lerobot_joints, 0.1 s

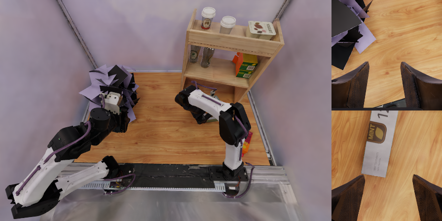R joints 38 113 91 -86 40 113, 299 -181 103, 20 -67 -72, -93 -35 7, 73. L joints -46 43 68 -60 -26 -18, 180 212 294, 83 -23 -52, -26 -97 1, 47. Camera -114 13 855, 51 2 -86, 2 -100 -1
{"right_j1.pos": 38.1, "right_j2.pos": 113.3, "right_j3.pos": 90.6, "right_j4.pos": -86.1, "right_j5.pos": 39.6, "right_j6.pos": 112.6, "right_grip.pos": 81, "left_j1.pos": -46.5, "left_j2.pos": 42.8, "left_j3.pos": 68.0, "left_j4.pos": -59.7, "left_j5.pos": -26.3, "left_j6.pos": -17.6, "left_grip.pos": 52}

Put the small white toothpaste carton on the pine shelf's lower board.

{"right_j1.pos": 37.7, "right_j2.pos": 115.6, "right_j3.pos": 93.1, "right_j4.pos": -85.0, "right_j5.pos": 37.0, "right_j6.pos": 117.1, "right_grip.pos": 82, "left_j1.pos": -46.5, "left_j2.pos": 42.8, "left_j3.pos": 68.0, "left_j4.pos": -59.7, "left_j5.pos": -26.3, "left_j6.pos": -17.6, "left_grip.pos": 52}
